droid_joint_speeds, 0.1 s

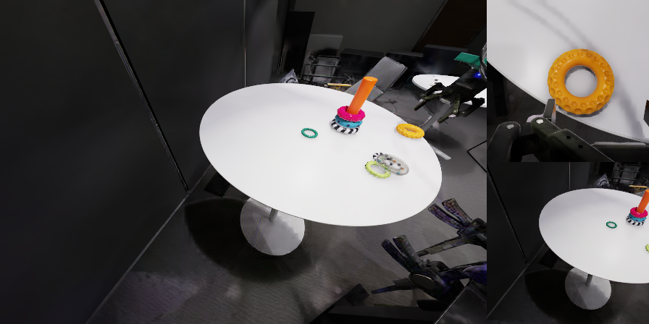R joints -31 50 -17 -84 42 110 35, 532 -370 66, 12 49 -86, 98 -21 3, 88. Camera 348 501 364, 62 -30 -73, -43 -90 1

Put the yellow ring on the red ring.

[0.00, 0.03, 0.01, -0.04, 0.02, 0.07, -0.09, 0.00]
